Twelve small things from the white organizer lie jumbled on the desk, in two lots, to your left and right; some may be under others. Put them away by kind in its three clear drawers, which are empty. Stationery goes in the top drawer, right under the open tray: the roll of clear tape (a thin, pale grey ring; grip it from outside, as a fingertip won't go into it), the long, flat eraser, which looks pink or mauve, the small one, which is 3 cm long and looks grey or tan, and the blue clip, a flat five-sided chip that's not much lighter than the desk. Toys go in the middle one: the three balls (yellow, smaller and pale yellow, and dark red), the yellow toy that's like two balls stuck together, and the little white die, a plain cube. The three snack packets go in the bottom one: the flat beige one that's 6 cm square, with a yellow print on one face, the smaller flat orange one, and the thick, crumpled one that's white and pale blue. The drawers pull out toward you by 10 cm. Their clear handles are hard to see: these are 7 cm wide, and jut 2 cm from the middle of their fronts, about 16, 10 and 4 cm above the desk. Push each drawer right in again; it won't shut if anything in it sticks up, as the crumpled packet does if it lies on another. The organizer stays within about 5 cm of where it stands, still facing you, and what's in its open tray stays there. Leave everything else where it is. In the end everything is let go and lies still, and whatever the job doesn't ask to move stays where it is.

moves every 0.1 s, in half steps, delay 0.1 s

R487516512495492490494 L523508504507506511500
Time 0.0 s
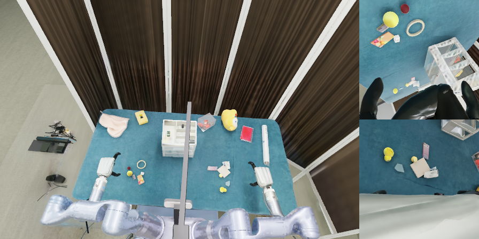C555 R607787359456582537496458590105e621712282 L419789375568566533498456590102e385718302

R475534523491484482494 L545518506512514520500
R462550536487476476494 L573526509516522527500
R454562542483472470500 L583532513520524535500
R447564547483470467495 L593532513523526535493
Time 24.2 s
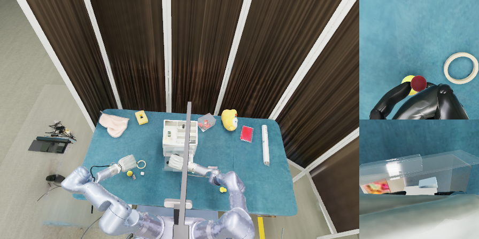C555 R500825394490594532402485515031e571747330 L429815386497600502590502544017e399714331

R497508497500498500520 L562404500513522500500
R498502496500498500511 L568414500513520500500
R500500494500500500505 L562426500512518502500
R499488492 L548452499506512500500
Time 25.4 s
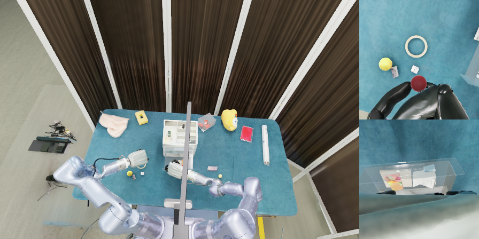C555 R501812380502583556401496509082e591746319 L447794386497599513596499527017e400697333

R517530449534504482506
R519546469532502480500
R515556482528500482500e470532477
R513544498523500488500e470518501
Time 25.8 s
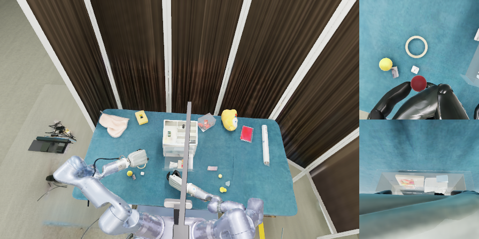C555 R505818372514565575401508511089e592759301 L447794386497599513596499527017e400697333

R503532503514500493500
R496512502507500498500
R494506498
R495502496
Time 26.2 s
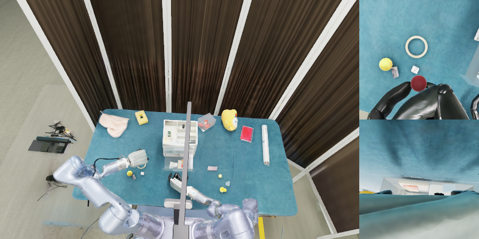C555 R507823373517557580402512513089e588761301 L447794386497599513596499527017e400697333

R498502496
R498502496
R498502496
hold
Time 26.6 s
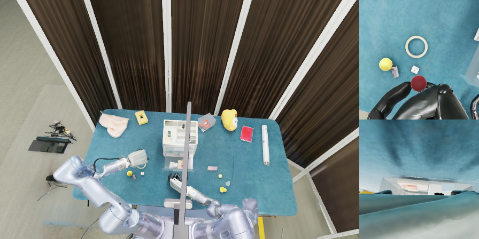C555 R506823373517557580401512513089e587761302 L447794386497599513596499527017e400697333

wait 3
R500500513
R501500527
R502498544
R501498551
R502496557
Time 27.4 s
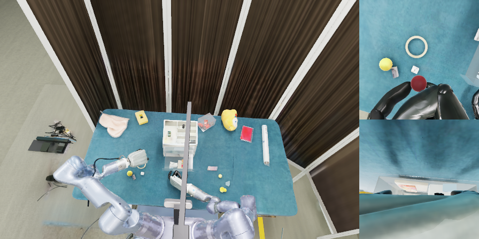C555 R507824378517558580401512512090e585760306 L447794386497599513596499527017e400697333

R501494561
R501494567
R500494571
R500494568e459480549
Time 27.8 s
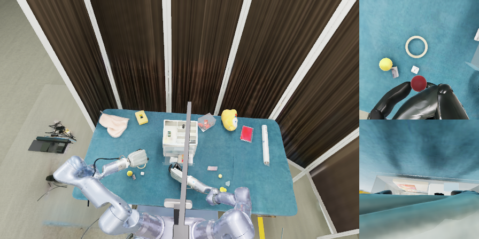C555 R507825392517558580402512513090e579757316 L447794386497599513596499527017e400697333

R498492561e457482542
R497494547
R496494536
R496496523
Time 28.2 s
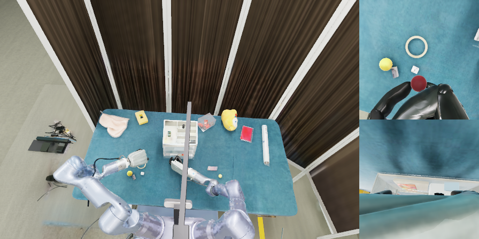C555 R508824403518558580402512513090e572755322 L447794386497599513596499527017e400697333

R497496516
R498496509
R498496506
R497496485
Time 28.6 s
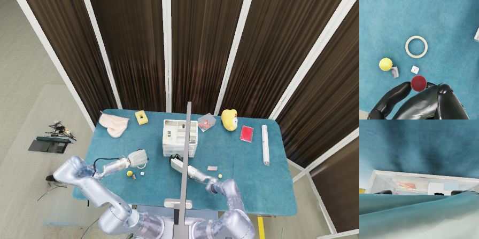C555 R507824404517557580402512512090e571755323 L447794386497599513596499527017e400697333

R498494465
R503470453499496507496
R510446454500492513500
R512432471501492514500
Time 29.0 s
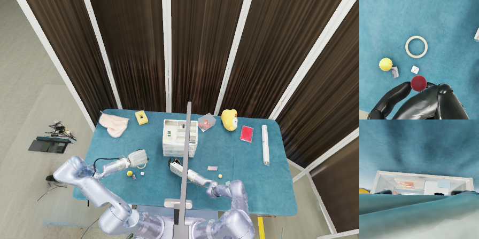C555 R506820396512557581401509509090e577753321 L447794386497599513596499527017e400697333

R510432485501490514500
R508454506502494510500e516468519
R506480521
R503494515
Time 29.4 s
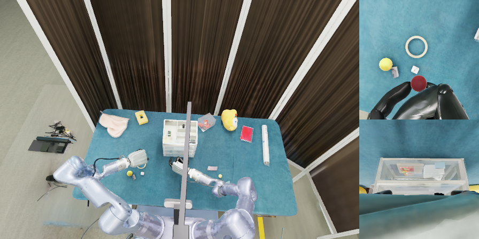C555 R507809394503558582400501504090e585748323 L447794386497599513596499527017e400697333

R504496508
R502498504
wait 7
R501500511
R500498521
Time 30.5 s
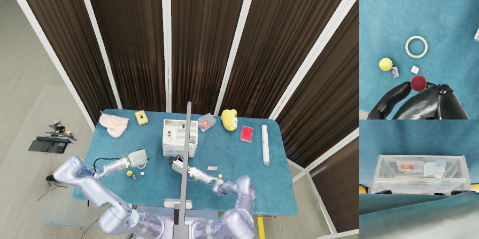C555 R508809396504557582400501504090e584747324 L447794386497599513596499527017e400697333

R496498523500500500500
R493500523
R496502520
R495502512
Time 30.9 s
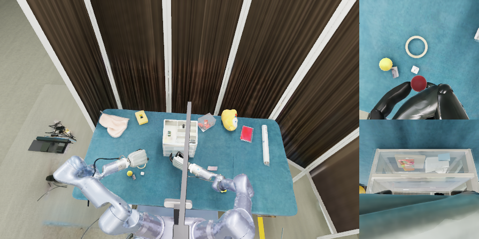C555 R508808402504557582400500505090e581746326 L447794386497599513596499527017e400697333

R495502503500498500477
R496502499499500502477
R495502496500500500485
R498502496500500500494
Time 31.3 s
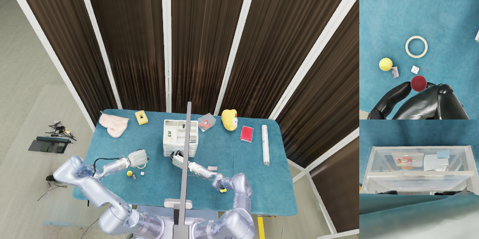C555 R508808403504557582400500505067e580746327 L447794386497599513596499527017e400697333

R497502485
R498502472
R496502455
R495502441499500502506
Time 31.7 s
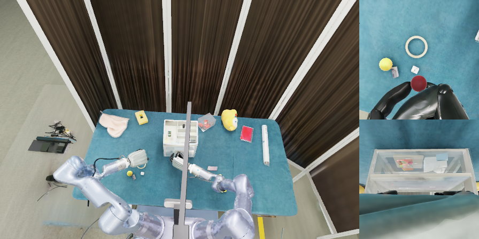C555 R507808399504557582400500505067e583747325 L447794386497599513596499527017e400697333

R496502431
R497502426
R496502434
R497502442
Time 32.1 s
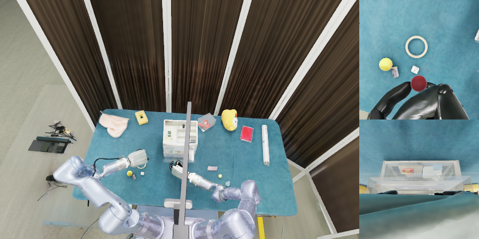C555 R507808386504557582400500505067e589749319 L447794386497599513596499527017e400697333

R498502456
R497502469
R497502482497500500524
R498502490497500500524
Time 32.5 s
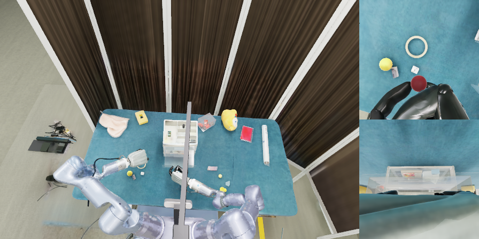C555 R506808378504557582400500505069e593750314 L447794386497599513596499527017e400697333

R501498480500500500512
R506496465500500500505
R519496443e529494472
R534494432
